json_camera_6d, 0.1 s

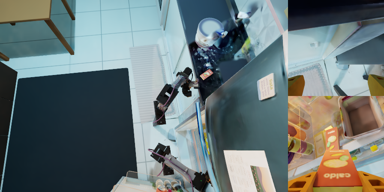R 445 488 995, 75 1 66, -15 97 16, 41. L 379 -38 1322, 58 50 64, -13 84 -53, 70. Camera 1248, 0 -31 -95
{"right": {"position": [0.445, 0.488, 0.995], "rotation": [0.647, 0.222, -0.729, -0.152, 0.975, 0.162], "gripper": 0.041}, "left": {"position": [0.379, -0.038, 1.322], "rotation": [0.804, -0.223, -0.552, -0.131, 0.839, -0.529], "gripper": 0.070}}

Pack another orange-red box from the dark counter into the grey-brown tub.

{"right": {"position": [0.471, 0.525, 0.931], "rotation": [0.453, -0.095, -0.887, -0.129, 0.977, -0.171], "gripper": 0.031}, "left": {"position": [0.404, -0.126, 1.299], "rotation": [0.753, -0.449, -0.481, 0.263, 0.876, -0.405], "gripper": 0.070}}
